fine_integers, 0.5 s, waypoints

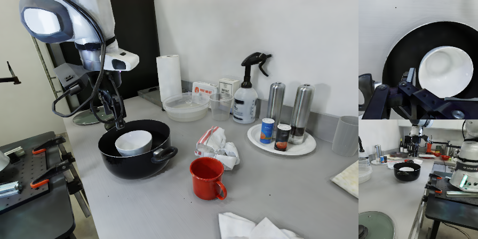R 366 -171 187, 0 18 -98, -1 98 18, 89. Camera 248 -681 409, 51 74 -44, 80 -60 -9
36598,-17092,18718,125,-31270,-2773,8900

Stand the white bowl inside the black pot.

36495,-17048,18512,120,-31219,-2800,8940
